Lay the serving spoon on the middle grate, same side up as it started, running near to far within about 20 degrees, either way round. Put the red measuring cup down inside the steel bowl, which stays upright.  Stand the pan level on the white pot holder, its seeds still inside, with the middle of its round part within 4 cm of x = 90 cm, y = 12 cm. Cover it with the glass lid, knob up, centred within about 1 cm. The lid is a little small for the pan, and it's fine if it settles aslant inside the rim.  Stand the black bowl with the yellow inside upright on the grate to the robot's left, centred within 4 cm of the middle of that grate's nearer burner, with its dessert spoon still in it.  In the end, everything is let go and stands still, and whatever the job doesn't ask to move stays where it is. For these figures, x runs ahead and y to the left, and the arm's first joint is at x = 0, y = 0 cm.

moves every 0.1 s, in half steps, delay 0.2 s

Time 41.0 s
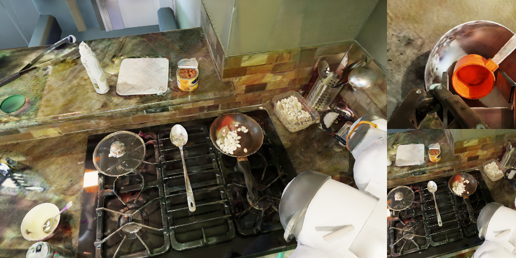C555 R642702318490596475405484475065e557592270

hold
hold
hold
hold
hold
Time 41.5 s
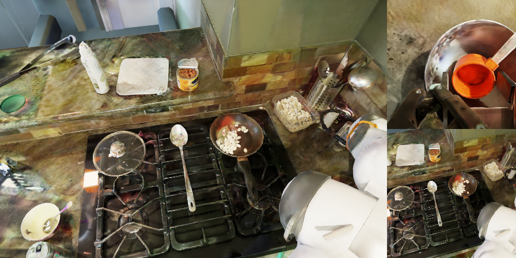C555 R642702319490596475405484475065e557592270

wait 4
R500470503
R501442504
R482408516502500499500
R460382521
R433392523502498496500
R409412523502496496500
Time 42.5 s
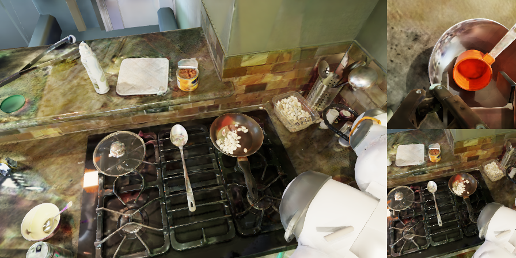C555 R642694322491597476404485475065e555590269

R393436520502494496500
R406464504
R405472500503496497500
R405476500505496496500
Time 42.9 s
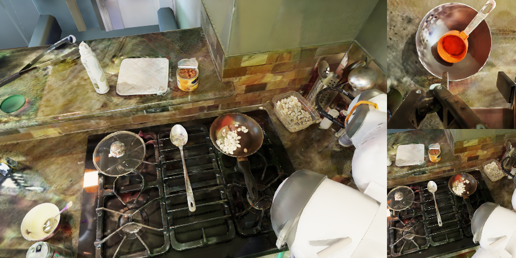C555 R632682328495597477405488473065e549583266

R399474505506496495500
R415478502506496495500
R412478505508494493500
R409480504509494492500
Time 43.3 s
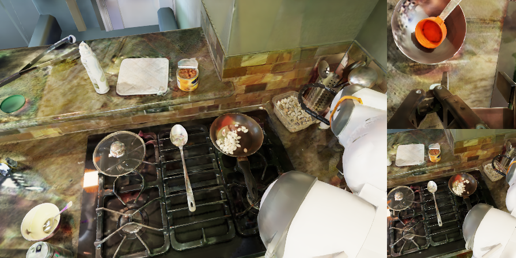C555 R620678332497598478405490471065e543577262

R399480508509494492500
R413484503508496493500
R410484503508494493500
R409484504509494492500
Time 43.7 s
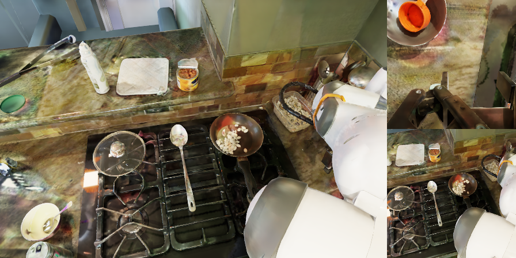C555 R610676335500598480405494469065e538573259

R400484507509494492500
R415488502508494493500
R412488502508494493500
R412490502509494492500
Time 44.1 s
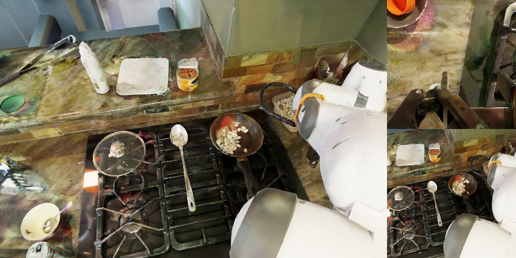C555 R597673340504598483406498466065e533569254

R402490505511494491500
R416492501509494492500
R413494500509492492500
R412494502509492492500
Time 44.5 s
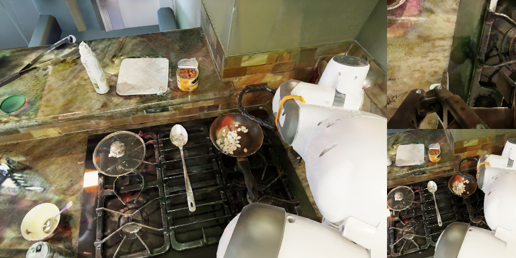C555 R587671343508599486406503465065e529566251

R403496504511492491500
R418498499510494494500
R415500499512492492500
R413502500512492492500
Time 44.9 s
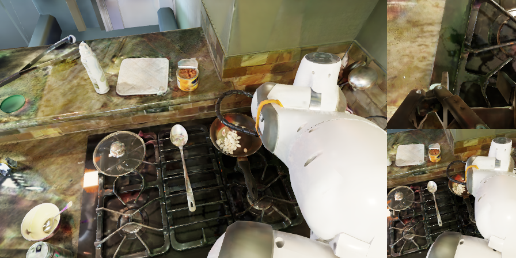C555 R576670347513599490408508462065e526564247

R405502503512490490500
R419502498511492491500
R416506498512490490500
R415510499513490491500
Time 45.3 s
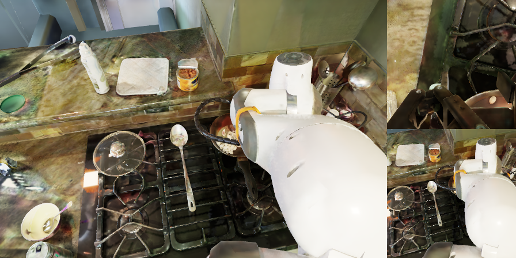C555 R563669351519598495410515459065e523563244

R406512501515488490500
R421512497512490492500
R418514497513490491500
R416518498515488490500
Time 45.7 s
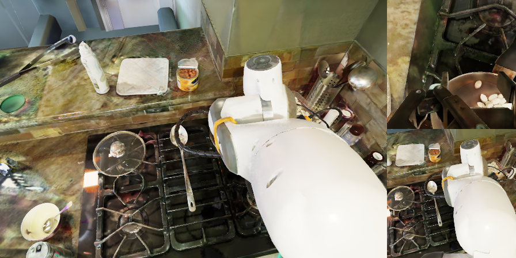C555 R552670354524597501413522457065e521562242

R408522500517488486500
R421520494515490490500
R418522494515488490500
R420524495515488490500
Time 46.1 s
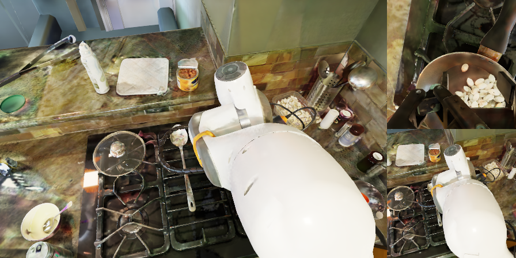C555 R541672357530595508416531455065e519562242

R416526498516486489500
R425524493513488491500
R431522493509490495500
R442520494507492496500
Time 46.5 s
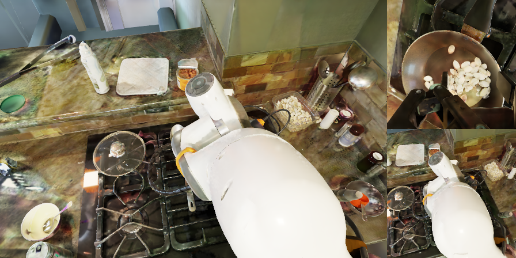C555 R530674360536592517421540454065e517562242

R449518496506494498500
R455520497506494498500
R459518495504494499500
R465518496502494499500
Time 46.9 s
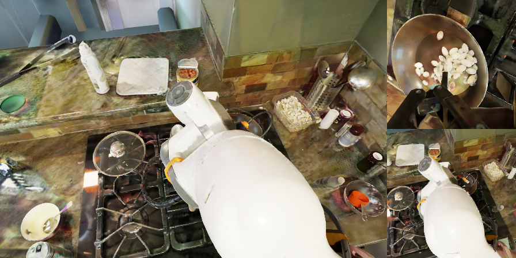C555 R523675361538590521423543454065e515562242

R469516495
R470514496502494499500
R472512498
R473512499
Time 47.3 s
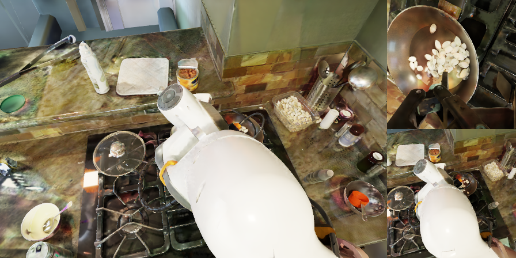C555 R519676361538590522423544453065e515562243

R476512500
R483510499
R487510498
R490510495
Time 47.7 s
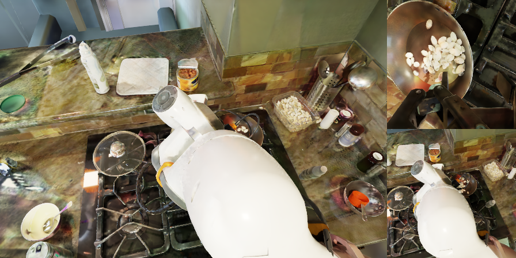C555 R517676362538590523424545453065e514563243

R490508495
R490508495
R492508494
R496506495
R500504494
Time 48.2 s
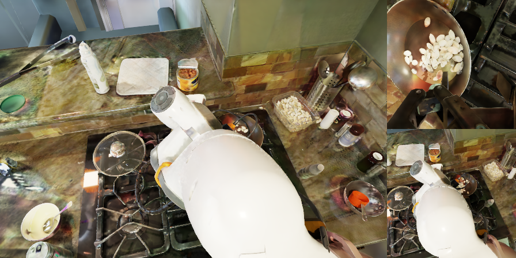C555 R516677362538589523424545452065e514563244

R503504495
R503502495
R500502494
R499500496
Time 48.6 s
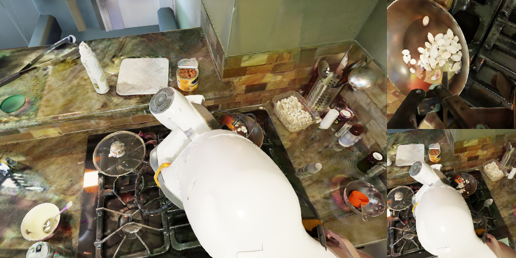C555 R516678362538589523424545452065e514563244

R499498496
R500496497
R500496497
R500496497
R500496497
R500496497
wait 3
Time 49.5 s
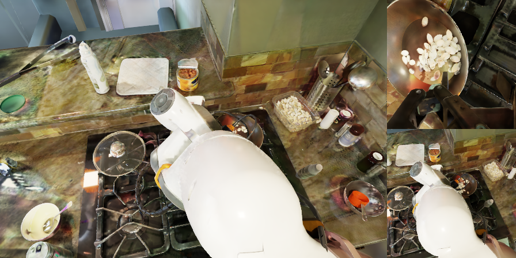C555 R516678361538590524424545452065e514563244

hold
hold
hold
R507516505502500499468
R512530508502500499468
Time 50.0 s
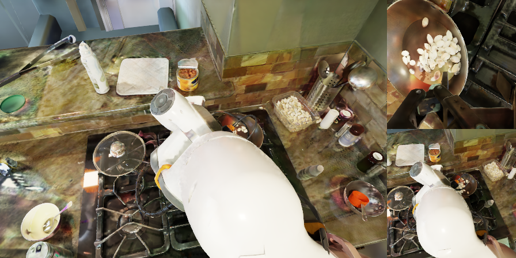C555 R516678361538589524424545452063e514563244

R518542511502500499470
R517548514500500500480
R517546517500500500490
R513534518
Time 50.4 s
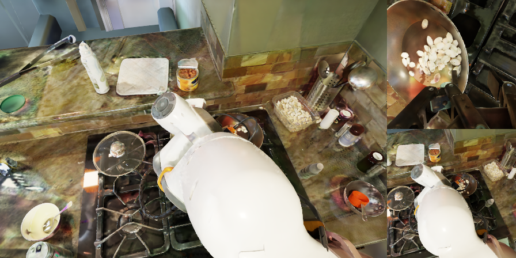C555 R518681361538589524425546452033e514563245

R511530516
R510526518
R511524519
R514526520
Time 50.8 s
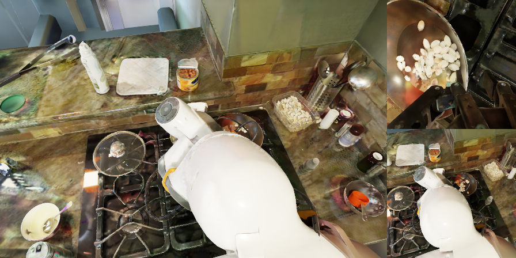C555 R519685361538589524425545452032e514564247

R514526520
R513526521
R510520521
R508516519
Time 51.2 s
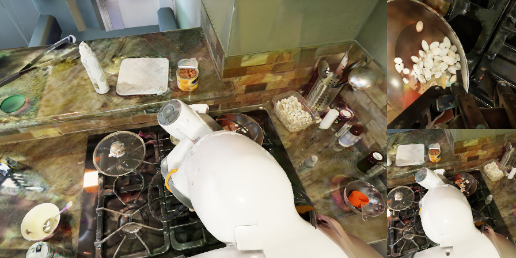C555 R520687362538589524425545452032e514565249

R506510519
R506508519
R506508519
R506508519
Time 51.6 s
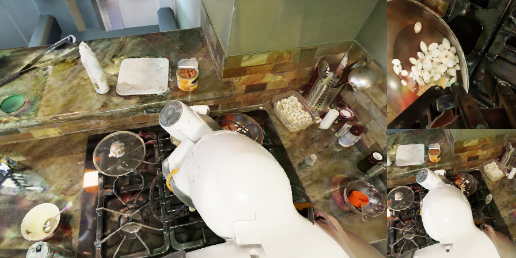C555 R520688362538589524425545452032e514565250

R506508519
R503506516
R501504510
R498502504
hold
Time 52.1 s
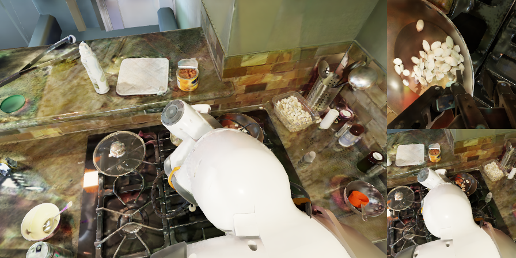C555 R521689364538589524425546452032e514566251

R497498497
R499496496
R500496497
R502496496
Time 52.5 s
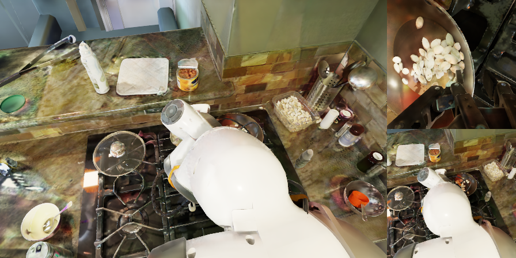C555 R521689364538589524425545452032e514566252

R502496496
R500496497
R500498497
R499498496
R500498497
R500498497
R502498496
R502498496
R502498496
R500500494
R500500494
R500502494
R500502494
R500500494500500500468
R500500497500500500468
R500498497500500500470
